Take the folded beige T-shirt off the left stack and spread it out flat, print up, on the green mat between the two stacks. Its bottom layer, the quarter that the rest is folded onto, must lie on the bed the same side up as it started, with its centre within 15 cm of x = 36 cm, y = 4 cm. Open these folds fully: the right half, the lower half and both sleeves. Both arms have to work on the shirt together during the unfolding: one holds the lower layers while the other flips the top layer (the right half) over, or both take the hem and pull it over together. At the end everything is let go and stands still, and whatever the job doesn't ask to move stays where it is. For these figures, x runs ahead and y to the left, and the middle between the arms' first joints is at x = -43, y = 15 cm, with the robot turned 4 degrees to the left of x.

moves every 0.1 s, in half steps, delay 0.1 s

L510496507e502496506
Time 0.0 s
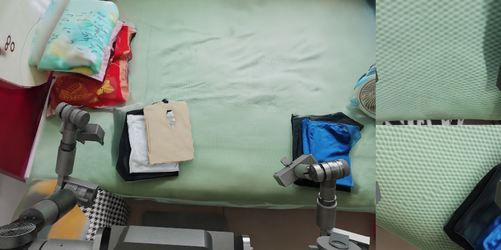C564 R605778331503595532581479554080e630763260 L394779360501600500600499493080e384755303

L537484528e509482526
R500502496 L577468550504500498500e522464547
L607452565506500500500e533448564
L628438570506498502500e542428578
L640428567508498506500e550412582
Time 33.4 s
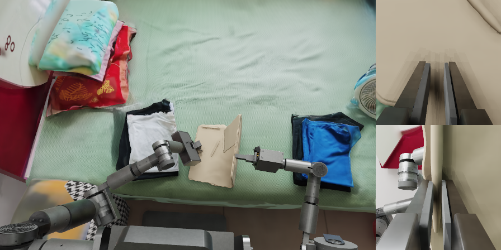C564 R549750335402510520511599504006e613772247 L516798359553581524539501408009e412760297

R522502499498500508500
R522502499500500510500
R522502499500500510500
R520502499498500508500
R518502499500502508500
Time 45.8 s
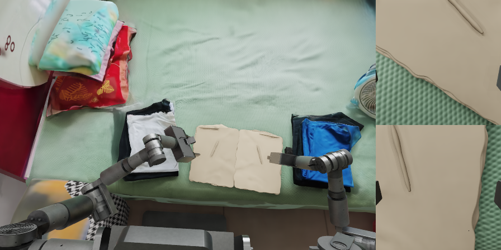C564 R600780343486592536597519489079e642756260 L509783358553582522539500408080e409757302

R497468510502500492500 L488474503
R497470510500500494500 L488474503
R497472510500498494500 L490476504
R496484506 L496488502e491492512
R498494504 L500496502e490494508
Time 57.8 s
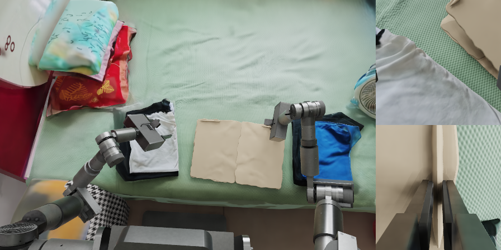C564 R598778380504597525521475594006e619746298 L476754367556571544562500422080e392759300

R500478506510500500504
R500480508508500498500
R501478512510502498500
R499474514512500497500
R499474514510500498500
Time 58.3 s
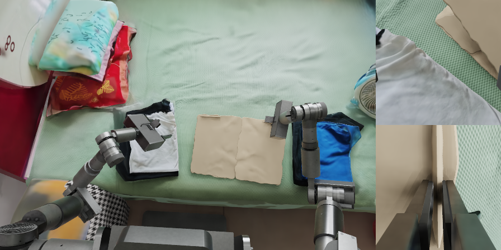C564 R598772383506594534521465592006e620746298 L476754367556571544562500422080e392759300

R499474514510500500500
R499474514512500499500e492506498
R500480510510500498500e492506498
R497480512508500500500
R497478516510500500500
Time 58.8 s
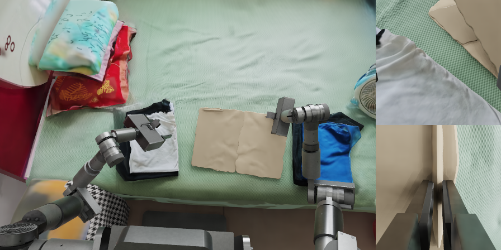C564 R598765386507590543520456588006e619746298 L476754367556571544562500422080e392759300

R499476516512498497500
R499478514510498498500
R499478516510500500500
R499478516510500500500
R499478518510500500500
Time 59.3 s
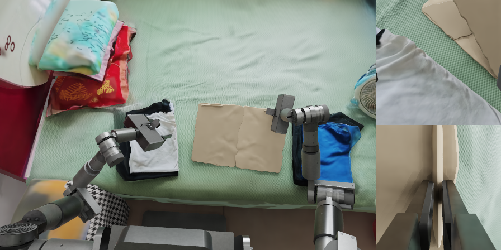C564 R597760391508585552518448583006e619746298 L476754367556571544562500422080e392759300

R499480520510500498500
R499482520510500498500
R499480520508500500500e488502503
R499482520508500500500e486502503
R495482520510498500500
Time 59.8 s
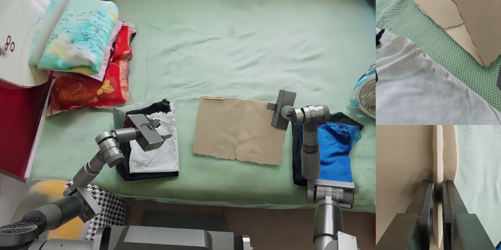C564 R597754396509580559517440578006e618746298 L476754367556571544562500422080e392759300

R499484520508498500500
R501486522508500500500
R499486524508500500500
R497486524506500500500
R499484524508500498500
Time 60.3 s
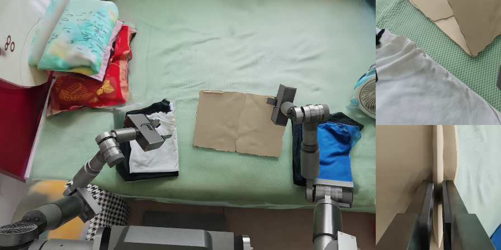C564 R597750402509575566516434573006e617745299 L476754367556571544562500422080e392759300

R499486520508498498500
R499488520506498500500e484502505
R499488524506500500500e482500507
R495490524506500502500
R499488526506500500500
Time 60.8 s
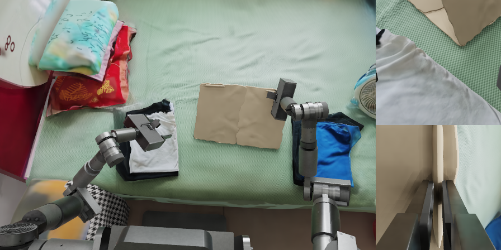C564 R597746409509570571514429569005e615745301 L476754367556571544562500422080e392759300

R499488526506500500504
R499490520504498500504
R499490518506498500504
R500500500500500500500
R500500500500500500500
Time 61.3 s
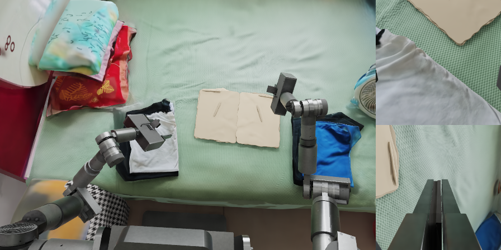C564 R597743414509566574514425565000e615744302 L476754367556571544562500422080e392759300

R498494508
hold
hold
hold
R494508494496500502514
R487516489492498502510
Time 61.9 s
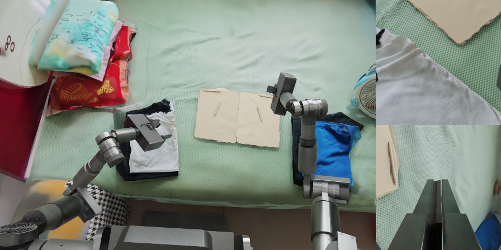C564 R597743414509566574514425565004e614744302 L476754367556571544562500422080e392759300

R483520489490498502500
R483520489490498504500
R483518489490498504500
R485518487490498502500
R486514491492498502500e478504503
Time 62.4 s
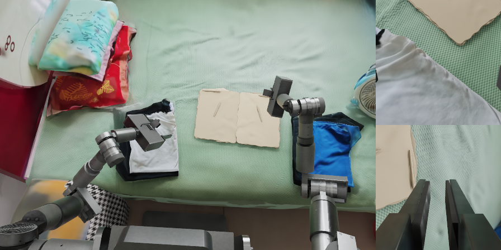C564 R593749411506573568515432572010e612744303 L476754367556571544562500422080e392759300

R486516491492498504510e476504503
R481520487490498504510
R483520487490500502500
R483520489490498504500
R483520489490498504500
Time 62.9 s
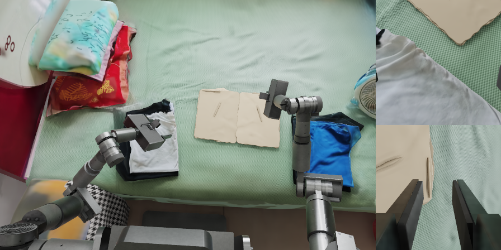C564 R589754408502579562516439577020e608744304 L476754367556571544562500422080e392759300

R485520489490498502500
R486516491492498502500
R486514491492500504510e480502503
R483518489490498504510e478502503
R481520487490498504500
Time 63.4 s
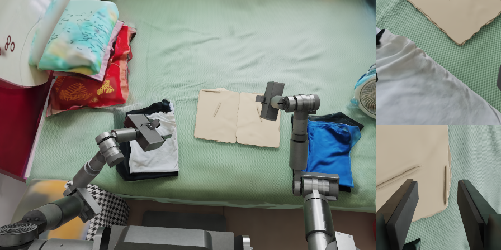C564 R585758405498584555517446583028e605744304 L476754367556571544562500422080e392759300

R483520487490498502500
R483520487490498502500
R483520489490498504500
R486516491492498504500
R487516489492498502510
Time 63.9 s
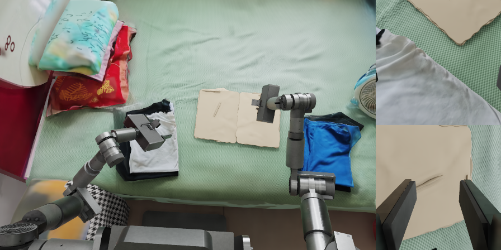C564 R580764402495588546517455588030e602744305 L476754367556571544562500422080e392759300

R485518489490498502510
R483520489490498504500e478500503
R483518489490498504500e478500503
R479520485488498505500
R483520487490498502500
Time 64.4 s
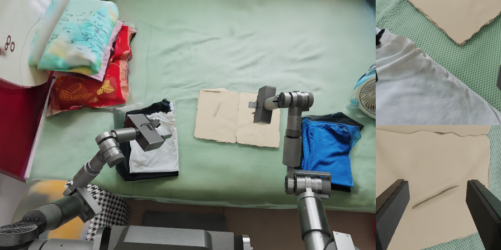C564 R576769398491592538517464592040e599743306 L476754367556571544562500422080e392759300

R488516491492500502500
R486516491492500502510
R483518489490498504510
R483520487490498504500
R485520487490498502500
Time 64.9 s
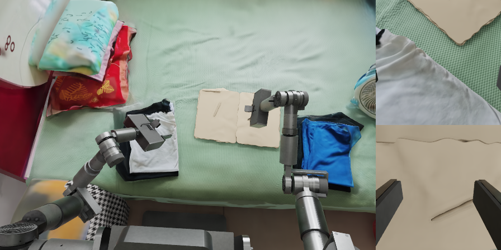C564 R573774395488595529517473595049e597743306 L476754367556571544562500422080e392759300

R483520487490498502500
R483518489490498504500
R485516489492498504500
R487516489492498502510e480498501
R485518489490498502510e478496503
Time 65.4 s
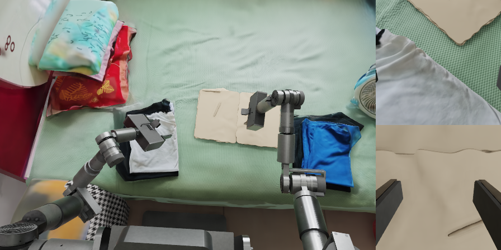C564 R569779392485597521516481597053e594742307 L476754367556571544562500422080e392759300

R479520487490498504500
R481520487490498504500
R483520487488498505500
R483518487488498505500
R486514491492500502500
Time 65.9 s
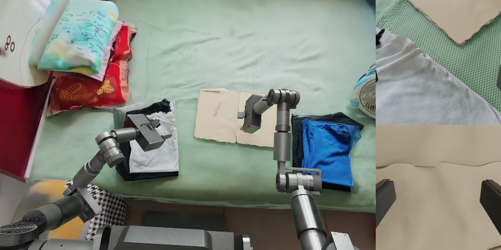C564 R564785388481598511515492599059e591742308 L476754367556571544562500422080e392759300

R490516493
R492520492
R492518494
R492518492
R494518492
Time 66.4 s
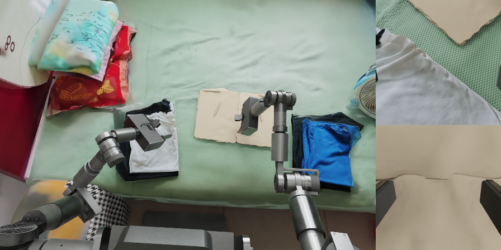C564 R562789386479598508514495599059e589743307 L476754367556571544562500422080e392759300

R494516494
R494514494
R496512496
R496512496
R496510496
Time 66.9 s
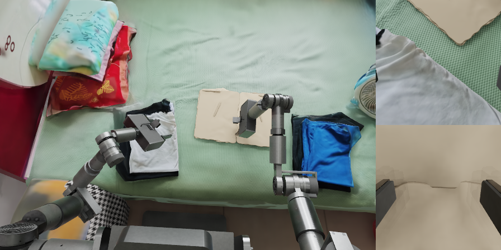C564 R560792385479598508514495599059e588744305 L476754367556571544562500422080e392759300

R498508496
R500508498e488504497
R500508500e488502497
R496506498
R498506498
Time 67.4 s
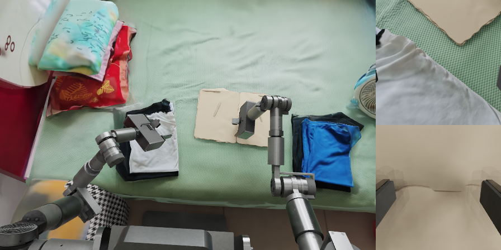C564 R560794384480598508515495599059e587745304 L476754367556571544562500422080e392759300

R500508500
R500506500
R500506500
R500506500
R500504498
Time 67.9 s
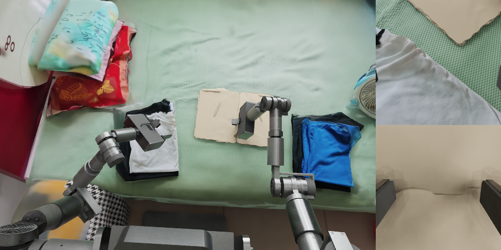C564 R559796385480598508515495599059e587746304 L476754367556571544562500422080e392759300

R502504500
R500506500
R500506500
R502504500
R500504500
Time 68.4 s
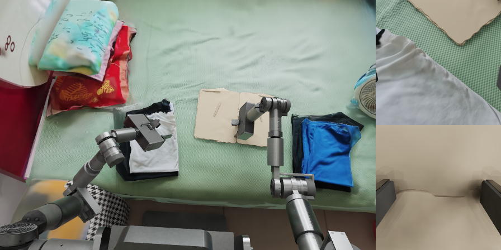C564 R559797385480598508515495599059e587746304 L476754367556571544562500422080e392759300

R500506500
R500504498
R500502498
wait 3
R500502492
R499502484
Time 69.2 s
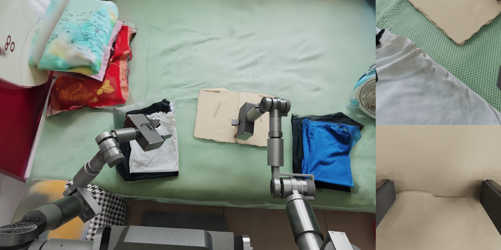C564 R559797385479597509515494599059e587747303 L476754367556571544562500422080e392759300

R499504476
R499506472
R497506470
R497506474502500500500
R499506474
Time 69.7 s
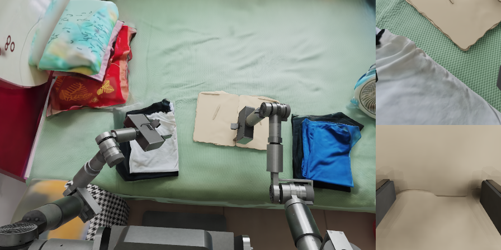C564 R558797379479597510514493599059e586751299 L476754367556571544562500422080e392759300

R499506470
R498506468
R498506468
R499506470
R499506476
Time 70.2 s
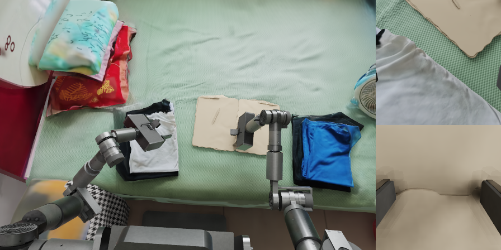C564 R557797372479597511514492599059e587756293 L476754367556571544562500422080e392759300

R499506476
R497506470
R496508468
R498508468
R498508468
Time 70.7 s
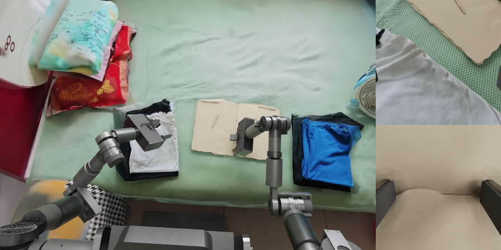C564 R556798366479597511514492599059e586759288 L476754367556571544562500422080e392759300

R499508472
R499506472
R499506470496500500500
R498508468
R498508468
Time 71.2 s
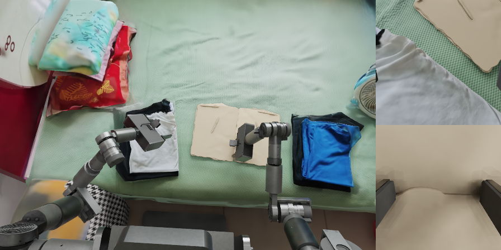C564 R555798359479597510515493599059e586762284 L476754367556571544562500422080e392759300

R498506468
R499508472
R499508472
R500500500500500500500
R500500500500500500500
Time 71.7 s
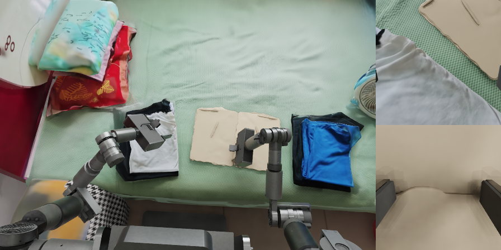C564 R555798354478597511515492599059e586764280 L476754367556571544562500422080e392759300

R506514500
R502504506
hold
hold
hold
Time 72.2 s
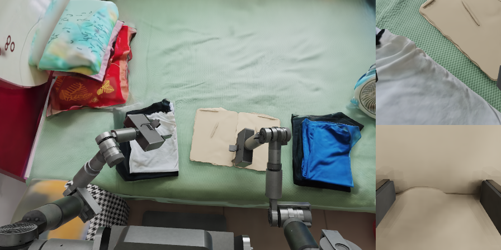C564 R555798353478597509515494599059e586764280 L476754367556571544562500422080e392759300

R502490500
R502478500
R500478504
R504478508
R508476510
R511474513
R511474513
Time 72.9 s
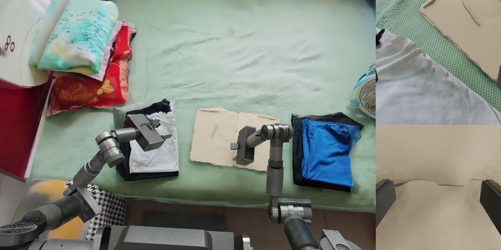C564 R556793354479597509515494599059e587762283 L476754367556571544562500422080e392759300

R511476513
R509478514
R513482515
R517486521
R517488521502502498500
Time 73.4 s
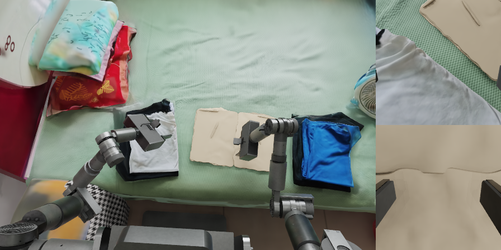C564 R559788358479597509515494599059e588759288 L476754367556571544562500422080e392759300

R517488521
R511490515
R513490515
R517490519502500498500
R519488521
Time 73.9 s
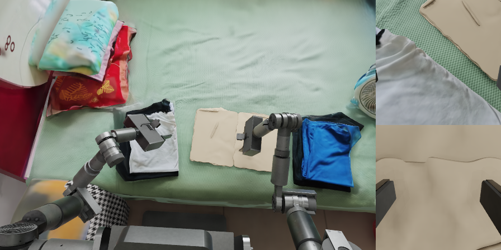C564 R562785362480597510515493599059e590757292 L476754367556571544562500422080e392759300

R517488521502502498500
R513492515
R513496515
R515498521
R517496523502502498500
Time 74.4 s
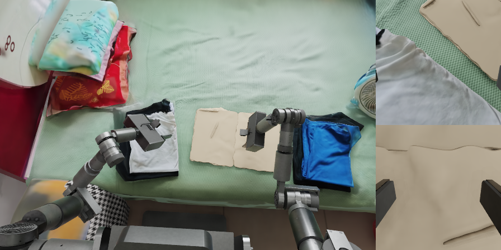C564 R566783367481598511516492598059e592754295 L476754367556571544562500422080e392759300

R517496523
R517496523
R517496523
R517496523502502498500
R513498517
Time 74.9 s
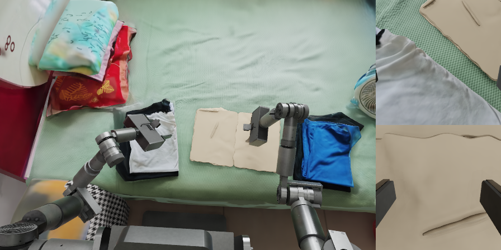C564 R570783373482598512517491598059e594751299 L476754367556571544562500422080e392759300

R513498517
R517498521
R517496523
R517496523502500498500
R517496523
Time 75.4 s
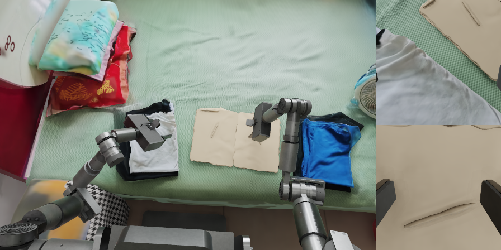C564 R574782378483598513517490598059e595748302 L476754367556571544562500422080e392759300

R517496523502502498500
R517496523
R513498517
R513498517
R517496521
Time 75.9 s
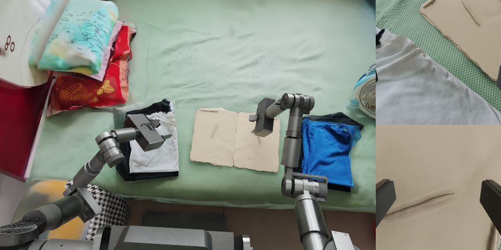C564 R578782384484598514518489598059e597745305 L476754367556571544562500422080e392759300

R519496523502502498500
R517496523
R517496523
R517496523
R515496521502502498500
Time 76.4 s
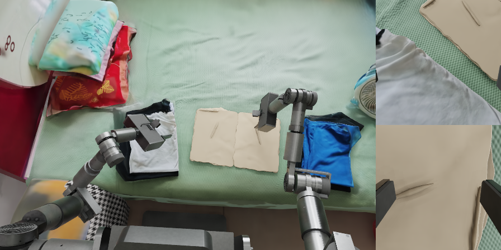C564 R582781390485598515518488598059e598741308 L476754367556571544562500422080e392759300

R513496517
R513498515
R513498515
R511498513
R511498513
